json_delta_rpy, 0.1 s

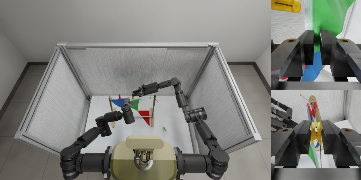R 540 56 503, -3 89 -45, 97 -9 -24, 15. L 488 108 448, 58 2 -81, -80 -14 -58, 8. Camera -124 26 1543, 56 2 -83, 1 -100 -1

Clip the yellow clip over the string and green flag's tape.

{"right": {"grip": 0.18}, "left": {"position": {"x": 1.6, "y": -0.1, "z": 0.0}, "rotation": {"roll": -0.1, "pitch": 0.1, "yaw": -0.2}, "grip": 0.00}}
